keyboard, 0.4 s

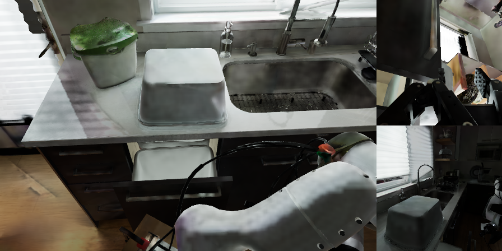R 205 771 354, -89 -26 39, 4 -87 -50, 45. Camera 705, 0 73 68, 100 0 0

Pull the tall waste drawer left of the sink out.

esc
